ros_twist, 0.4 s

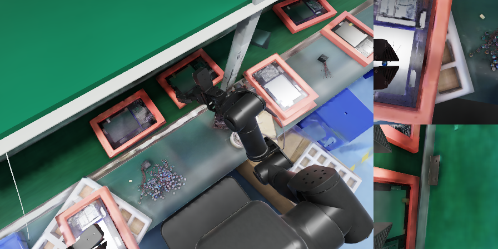R 589 -224 137, 80 13 -58, 16 -99 0, 108. L 231 377 103, 1 -6 -100, -98 -17 0, 8. Camera 207 20 924, 26 -18 -95, -56 -83 0

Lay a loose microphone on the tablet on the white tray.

right_twist: {linear: {x: 0.000, y: 0.000, z: 0.000}, angular: {x: 0.00, y: 0.00, z: 0.00}}
right_gripper: {position: 0.108}
left_twist: {linear: {x: -0.006, y: 0.035, z: -0.039}, angular: {x: -0.01, y: 0.00, z: -0.02}}
left_gripper: {position: 0.001}
